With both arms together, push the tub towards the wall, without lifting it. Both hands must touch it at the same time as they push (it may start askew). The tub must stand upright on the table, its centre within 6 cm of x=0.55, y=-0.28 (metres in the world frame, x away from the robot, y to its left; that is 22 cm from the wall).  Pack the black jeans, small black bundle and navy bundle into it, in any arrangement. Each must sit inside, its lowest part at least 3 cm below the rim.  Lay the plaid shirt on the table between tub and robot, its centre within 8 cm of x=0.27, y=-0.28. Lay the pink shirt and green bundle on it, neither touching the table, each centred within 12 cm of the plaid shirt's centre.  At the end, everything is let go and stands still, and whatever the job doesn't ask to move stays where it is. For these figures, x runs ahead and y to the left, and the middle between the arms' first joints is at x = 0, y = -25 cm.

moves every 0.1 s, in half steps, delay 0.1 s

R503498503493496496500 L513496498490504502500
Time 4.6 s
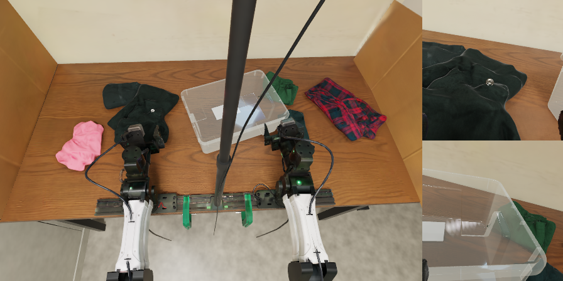C562 R565675364484510598595475518093 L442679358492516598598483511093

R506494505484492491500 L524490495482508505500
R507484510474486484500 L541472491473512508500
R503458511475478480500 L544442491476514511500
R501450514476470475500 L542436493475512512500
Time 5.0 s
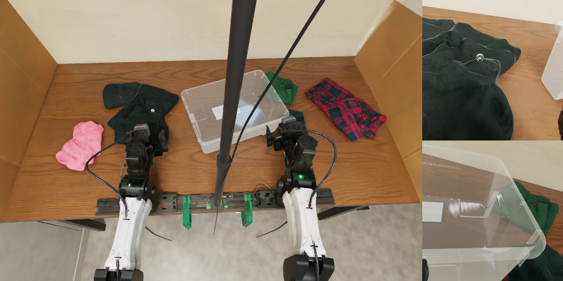C562 R568679365484526595595476522093 L448683356499533594599486506093

R498454514476466473500 L541442494474510514500
R496456516478464471500 L542448496475510512500
R498454520480466471500 L541450497475508509500
R505456524480468471500 L541452497475506509500
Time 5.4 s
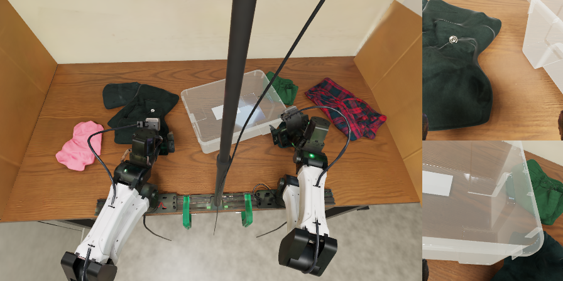C562 R570677366477549584589475539093 L457680353505554584600496497093

R511460524479468470500 L545452498475506507500
R515464525479470470500 L548456501475506507500
R518466528479470470500 L551458501475508504500
R522470529479472470500 L557462501473508502500
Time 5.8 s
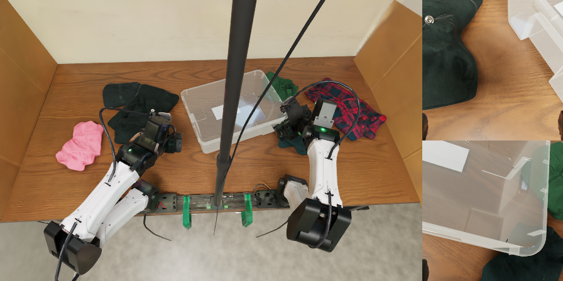C562 R571676367472569567579477557093 L464678351506573568599502489093

R527476530478472468500 L559464501473510502500
R527478530479472467500 L564468499472512501500
R528482531478472468500 L568472497470512500500
R524486530476472467500 L571476494469514498500
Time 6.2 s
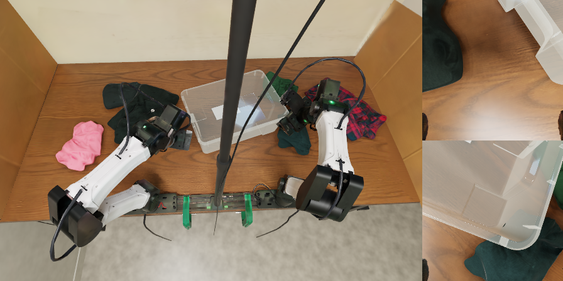C562 R575675370474584548569482570093 L472678349503587549598507482093

R524490530475472468500 L573476494469514498500
R525492529475474468500 L575480493467516497500
R527496530473474470500 L575484493467516497500
R521494525484480477500 L557484498479510494500
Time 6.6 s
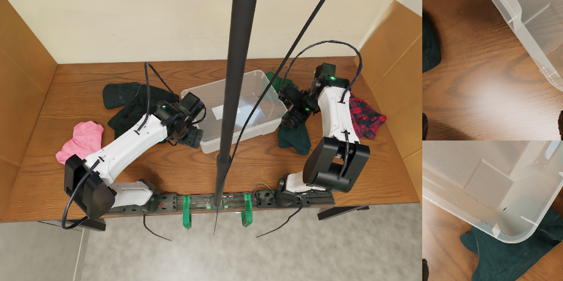C562 R578676372480594526557490581093 L480677347500596528596508473093

R519494526486482479500 L552486497480510495500
R518492522485482481500 L549484494481512496500
R516494523484482482500 L554486495480512498500
R511496521491486486500 L542486498488510495500
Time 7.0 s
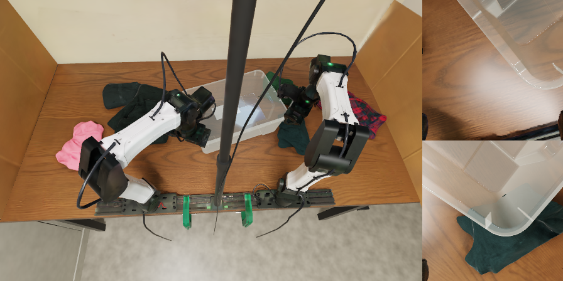C562 R581676374487598512550496586093 L486677346499599515595506468093

R509496519494488489500 L538488500490508493500
R506492517494488489500 L534486499491510495500
R508494518493488490500 L537488499490510496500
R508496518491488489500 L537490499489512498500
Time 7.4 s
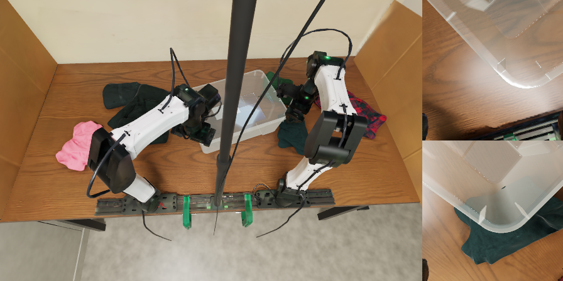C562 R582677375492600505546499589093 L490678346498600507594504466093

R508498518491488489500 L537490499489512498500
R505498518493488490500 L537490499490512496500
R503496517497490492500 L530488500494510495500
R502494515500492494500 L526486502498508493500
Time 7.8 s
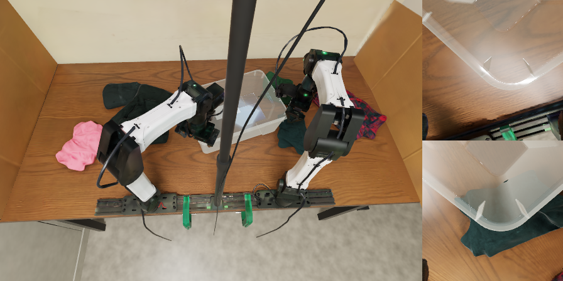C562 R583678376496600498543503590093 L492678345497600499593503463093

R501492514503494497500 L520486502500506494500
R499492513501494499500 L519488504501506496500
R499492513503494500500 L517488502501506496500
R499496510 L516488504501506496500
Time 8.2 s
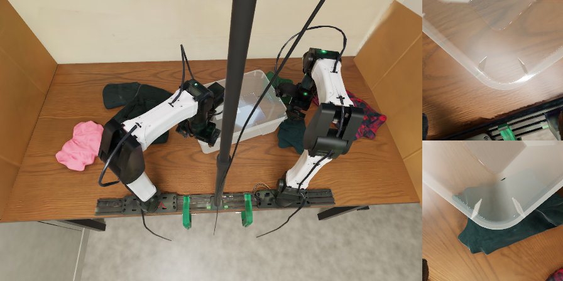C562 R584677376498600498542503591093 L493678345497600498593502462093

R499498504 L514490502501504496500
R499498504 L507496501
L503498500
L501500501
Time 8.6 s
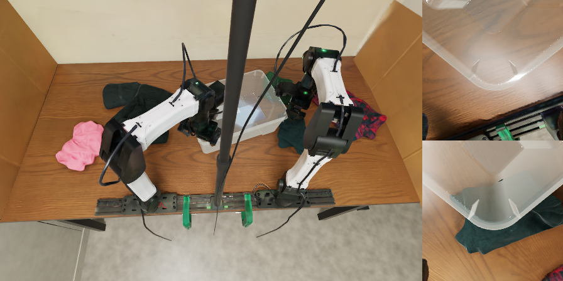C562 R584677377498600498540502592093 L495677345499600499592500461093

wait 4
R495526487494500500500 L493524493497500503500
R491552475489500500500 L484550485493500507500
R489580468485500502500 L481578482490500510500
R489590471486502501500 L480592484490500510500
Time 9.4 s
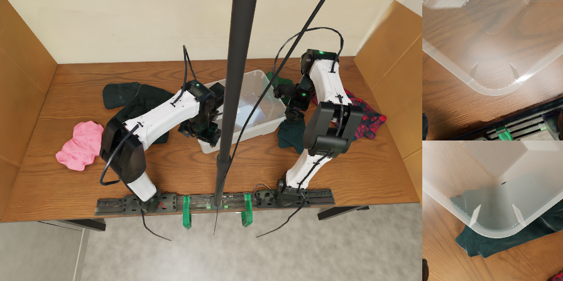C562 R583681376498600496539504592093 L495680345498600498592501460093

R484576488494504500500 L497580503495500506500
R474564498499504499500 L511566518499500501500
R465544506501504499500 L522544532501500499500
R461532507 L523534535501498499500
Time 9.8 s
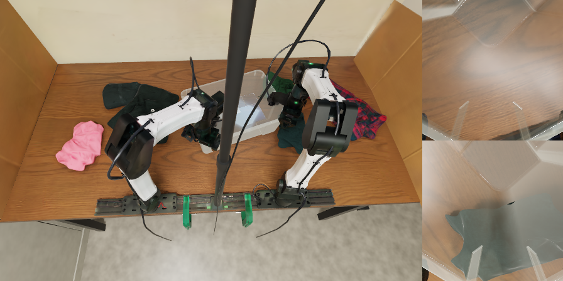C562 R580691377498600497537504593093 L497691347498600497592501460093

R463524507499510499500 L502520540501502499500
R456522509497510503500 L491510551504504496500
R445520512496510507500 L478508559503510494500
R435518514495510512500 L469506566503514494500
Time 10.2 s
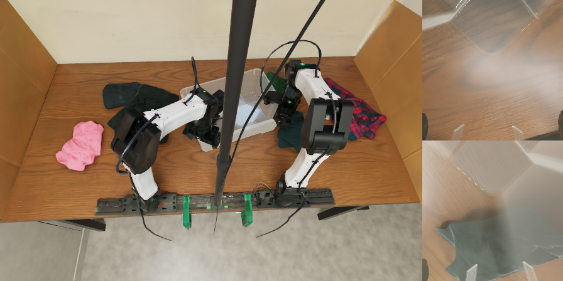C562 R578693381504600500542498591093 L496694352496600497592502460093

R430516517495510514500 L463506572503518494500
R427516520495512514500 L459506577504520496500
R427516523495512514500 L459506582504520496500
R427514523494514516500 L461506584503522497500
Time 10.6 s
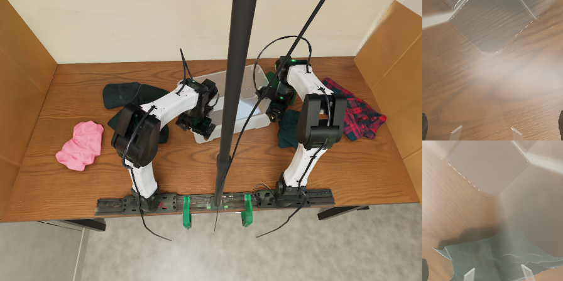C562 R572693387505600502547496588093 L489694362497600497590501456093

R438514511492510514500 L475504562503518497500
R441512514496510516500 L475504562503518497500
R438512519499510516500 L473502568504520496500
R441512519501508517500 L478504562503518494500
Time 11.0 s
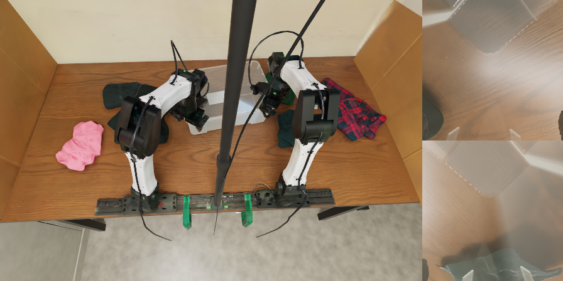C562 R567694392505600502553496584093 L482694373497600498587501451093

R441512522502508515500 L478504565508518494500
R440510529505510515500 L480504572511518494500
R444510528505508515500 L484504564511516494500
R445508533506508517500 L484504570514516494500
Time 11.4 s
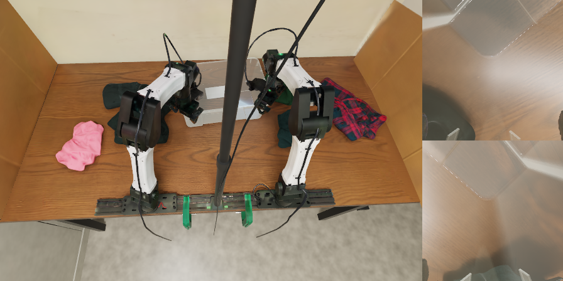C562 R563694396504600505558494581093 L477695383498600501584502445093

R446508537509508517500 L486502577515518492500
R449508532508506515500 L491502563514514494500
R450506530508506515500 L491502563514516494500
R453506536508508515500 L491502568515516495500
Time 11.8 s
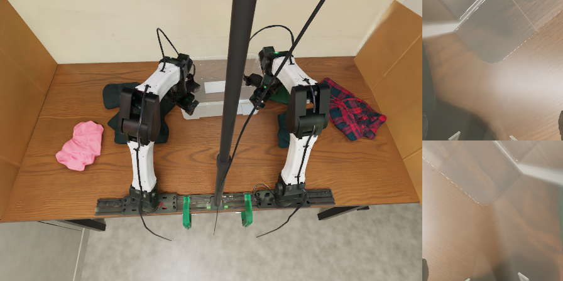C562 R559695402502599510562491578093 L474695393500600508581505441093

R452506543509508517500 L492502580518516495500
R453504541508508515500 L493502575515516495500
R476504526505504513500 L483502547508512497500
R495504514502502510500 L473502524504508498500
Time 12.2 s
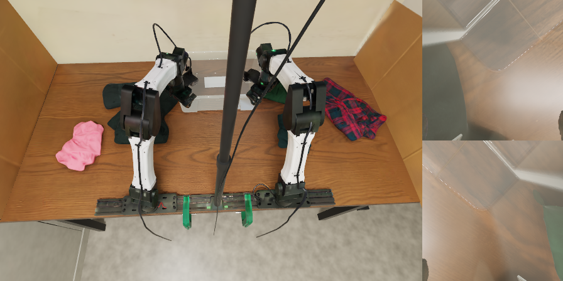C562 R557695409500599515566488575093 L471695404501599516577509437093

R515496492496500507500 L463494493499506499500
R532488478492500506500 L455486475494504500500
R534440472492500506500 L453440468492500500500
R537392480 L459392468494500500500
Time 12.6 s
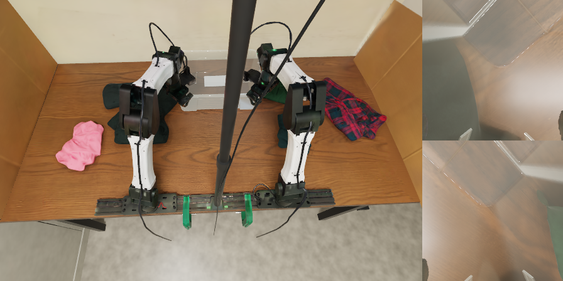C562 R558695406499599510565493576093 L467695403501599512575507434093

R523398502507502504500 L476392497508500497500
R513434512513500504500 L489424515517500497500
R509470503507502504500 L490462505510498498500
R508480497 L490478496
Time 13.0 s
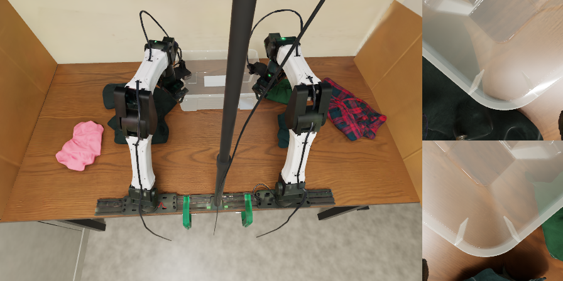C562 R561684406498599510565494576093 L464684402501599511574506433093

R508480497506502503500 L490478499506498497500
R510480498506502503500 L490478499506498497500
R508482497 L491478497506498497500
R506484497 L494480497
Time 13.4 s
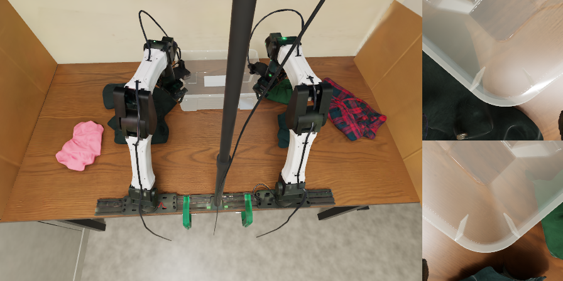C562 R561683406498599510565494576093 L464684402501599511574506434093

R501494496 L497488497
hold
R500506497 L500506497
R501508496 L500508497
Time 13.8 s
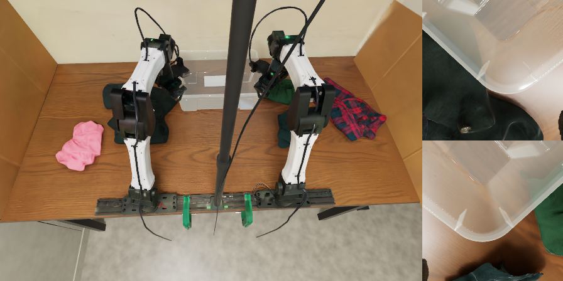C562 R562681406497599512566493575093 L463681402502599513575507434093

R500506497 L500508497
R501504499 L500508497
L500508497
L500506497
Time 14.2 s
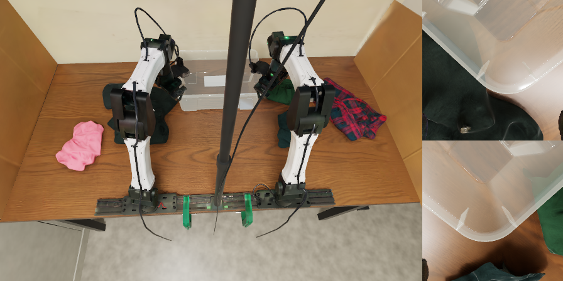C562 R562682405497599511566493575093 L463681401502599513575507434093

L499504499
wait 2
R503496497499512501500 L493498502500496500500
R507492493499522501500 L486494503500494500500
R512486490499538501500 L476488505501488499500
R515482484497548503500 L471482511504484498500
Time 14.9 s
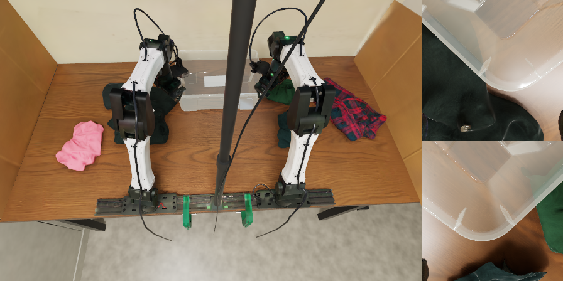C562 R562681405497599511569494572093 L462681401502599512576506435093

R520480481497556503475 L467480515506482497462
R523480481499558501475 L464476518508480497462
R525484479499560501488 L461474521508478497483
R525490476499562501500 L460476523510476495500
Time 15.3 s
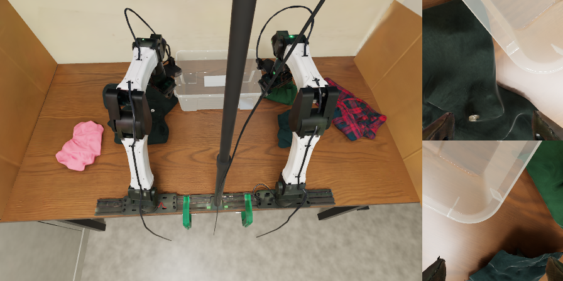C562 R564679402497599511584496554069 L455681401502599512580506441056

R527494473497562500500 L458480524510476495500
R529496472497562500500 L457486523510476495500
R531498472497562500500 L457488526510478495500
R533500470497562500500 L457492529510478495500
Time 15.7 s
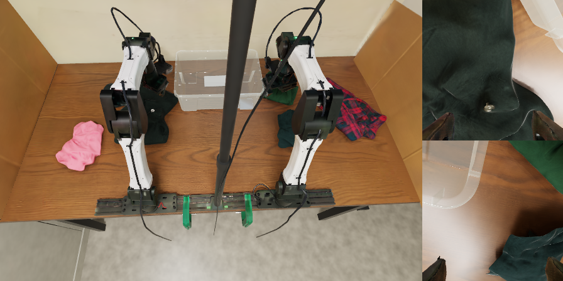C562 R567678399498599511596499528069 L448680403502599514587505450056

R534502472497562500500 L457494529510478495500
R533504473497562500500 L457498531511478497500
R532504478499562499500 L456502530510478495500
R530506479499562499500 L457506529507478495500
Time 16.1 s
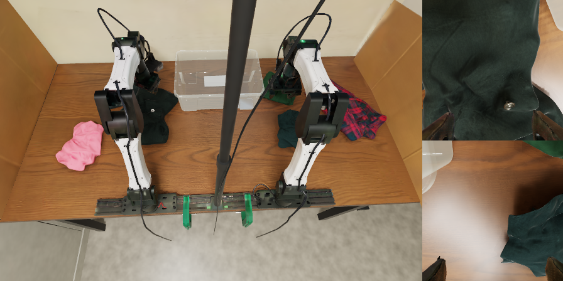C562 R572678394499600508600501500069 L440679405502598518591506459056

R532506478499560499500 L457510526504476496500
R532506478499560499500 L457514529506476497500
R532504478499560499500 L456516530506476497500
R530504479499562499500 L454520529504476496500
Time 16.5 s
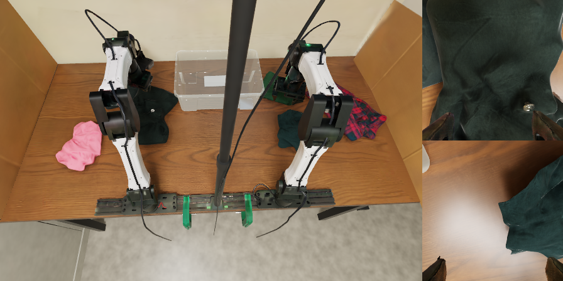C562 R576680390500600507596502472069 L433679407501598521595506469056

R532504478499562499500 L453522527503478494500
R532506478499562499500 L453520530504478496500
R532506478499560499500 L455518531504478496500
R529506478499560499500 L455516531505476494500
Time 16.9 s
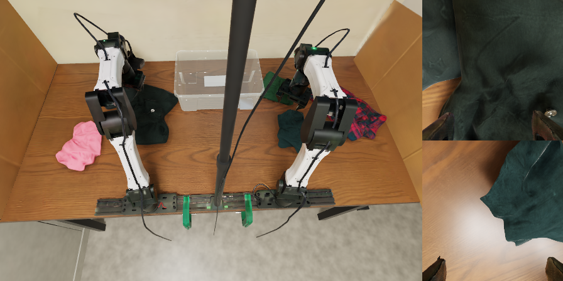C562 R580680386501600505584502446069 L425681408500598522598505480056

R529506478497560500500 L453518533505476494500
R529506478497560500500 L452520532505476494500
R529506478497560500500 L453520530504478496500
R526506478497560500500 L452520529504478496500
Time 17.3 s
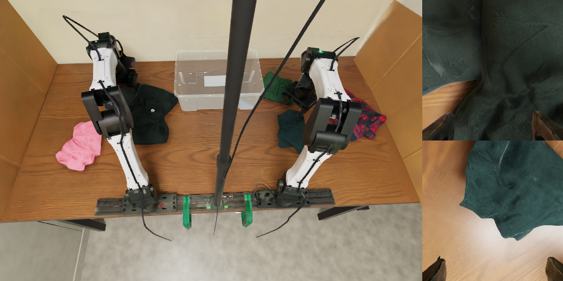C562 R585681382501600503565502424069 L417682410499597524599503490056

R525506476497560500500 L452520529504476496500
R525506476499560501500 L452520529504476496500
R523506478499556501500 L454520529506478497500
R522504482499550501500 L460520528506480497500
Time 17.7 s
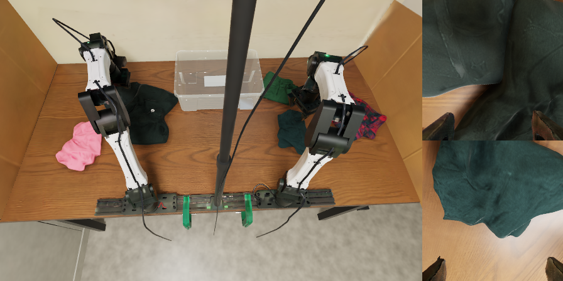C562 R589682378501600502541501409069 L410683412498597526600502501056

R516504485497544500500 L466518525504482496500
R511504491497532500500 L477516522503488497500
R508504491499526499500 L481516521503488497500
R510504490499524499500 L481516521503490497500
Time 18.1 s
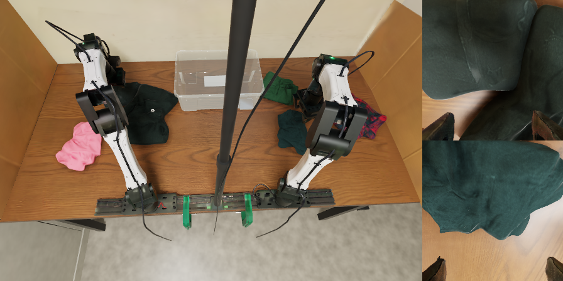C562 R591683376500600501524501403069 L405684413497596527600501507056

R511504491499524499500 L480516522503488497500
R512504492499526499500 L475518521503488497500
R512504492497524500500 L475518521501488499500
R510504493497520500500 L480518519501490499500
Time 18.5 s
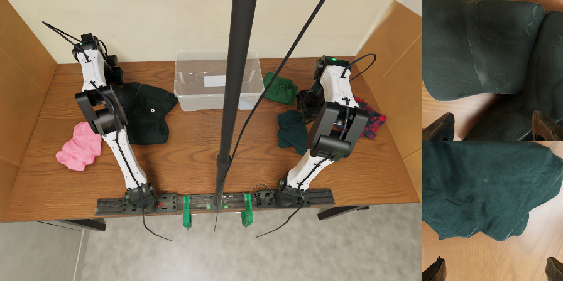C562 R592683375500600501513501401069 L402684414497596528599500511056

R507502495499514499500 L487518517500492497500
R504502496499510499500 L492516514500494497500
R503502497499508499500 L493516513
R503502497499506499500 L495516512
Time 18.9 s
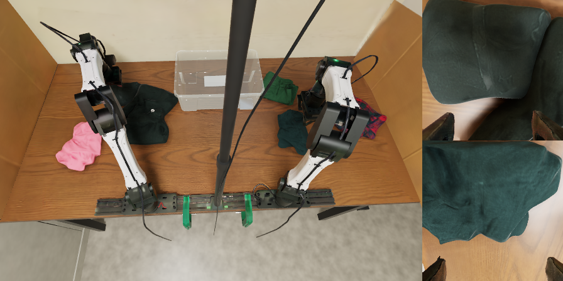C562 R593683375499600501508501400069 L401685415497596529599500513056

R503502497 L495516512
L496516507
L497510506
L499502504
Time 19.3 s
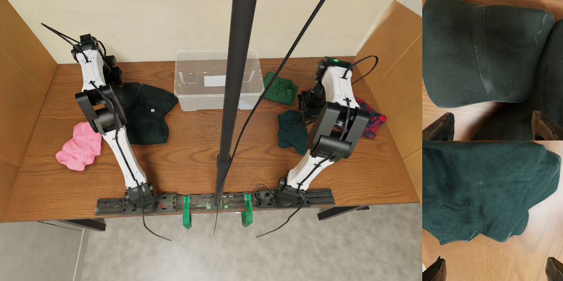C562 R593683375499600501506501400069 L401687416497596528599499514056

hold
hold
hold
hold
R504530501 L496524516
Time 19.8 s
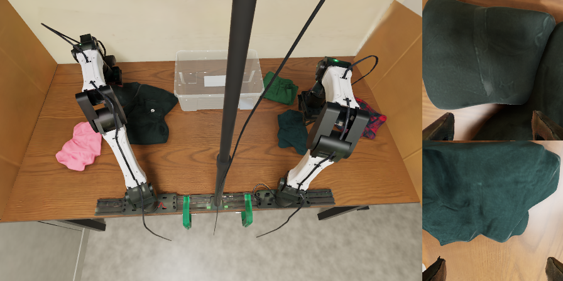C562 R593683374500600500505501400069 L400687417497596529599499515056

R506560503 L493546534
R506574500 L492562541
R504580496494500500500 L494574536
R503586497494500500500 L495572528
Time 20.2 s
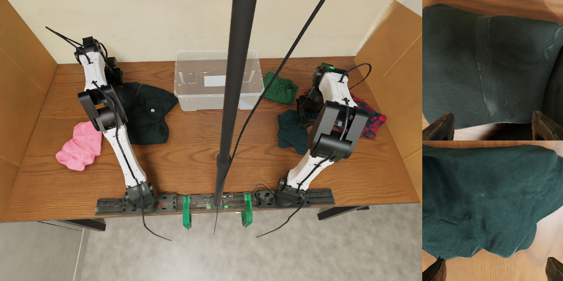C562 R594691375501600503505503400069 L399694421497596528599498515056

R501590496490500502500 L495564523
R501568493490500502500 L502550510
R500558494492500503500 L507556495493500499500
R500552497 L508558491493500499500
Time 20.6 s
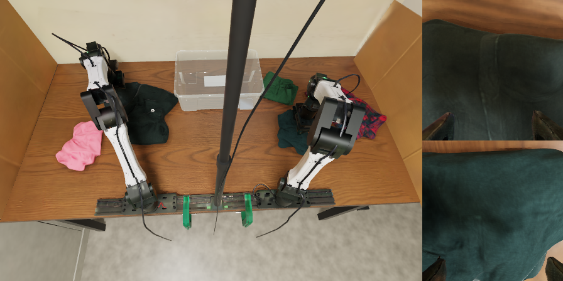C562 R595703375501600502505502400069 L397701426496595531599499516056

R498548496493500502500 L510552490493500499500
R497546492493500502500 L511550488493500499500
R498540496 L511546488493500499500
R497538494494500503500 L511544488493502499500
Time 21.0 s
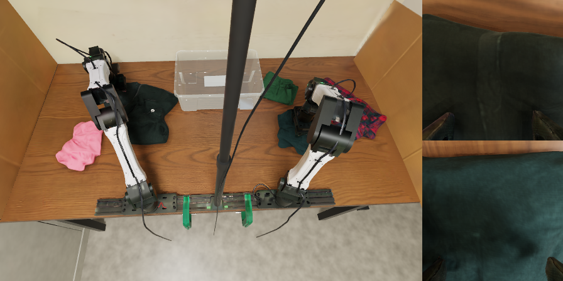C562 R595708375502600503504503400069 L396707426496595531599499516056

R497530494493500502500 L511536488493502499500
R497528494493500502500 L510536490494502500500
R497530497494500503500 L511538488493502499500
R497534497494498503500 L511540488493502499500
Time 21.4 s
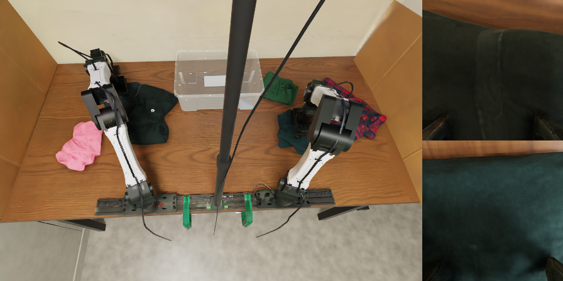C562 R595711375502600502504502400069 L396709426496595531599499516056

R497536494494498503500 L511538488493502499500
R497530494494498503500 L511538488493502499500
R497524494494500503500 L511534488493502499500
R497518497494500503500 L511528488493502499500
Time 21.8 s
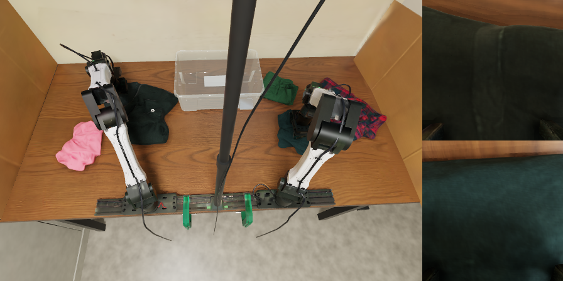C562 R595713375502600502504502400069 L396711426496595531599499516056

R496516496494498503500 L511528488493502499500
R497516497494498503500 L511528488493502499500
R497516497494498503500 L511528488493502499500
R497512497 L511526488493502499500
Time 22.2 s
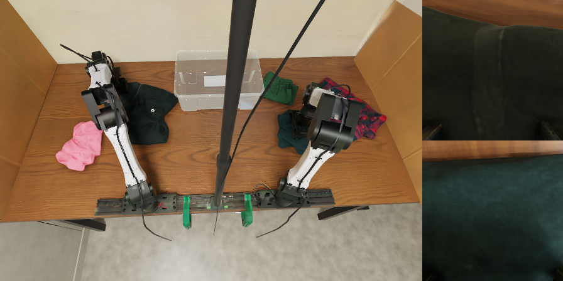C562 R595714375501600501504501400069 L396712426496595531599499516056

R497508500 L511522488493502499500
R497508500 L511520488493502499500
R497508500 L508518488494502500500
R497508500 L508518488494502500500
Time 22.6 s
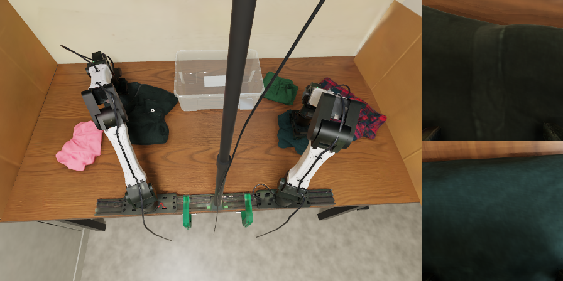C562 R595715375501600501504501400069 L396712426496595531599499516056

R497506500 L509518487493502499500
R499508499 L509518487493502499500
R497506500 L508518488493502499500
R499506499 L511518488493502499500
R497508500 L510518490493500499500
R497506500 L508518488493500499500
R499506499 L508518488493502499500
R497508500499500501460 L510518490493502499460
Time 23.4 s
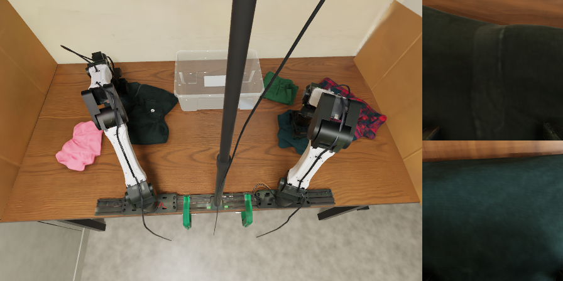C562 R595715375501600501504501400069 L396712426496595532599499516056

R497506500499500501460 L510518490493502499460
R498508493496500502460 L508520488493500499460
R498508493496498502460 L507520487493500499463
R497508494496498502460 L507520487493500499463
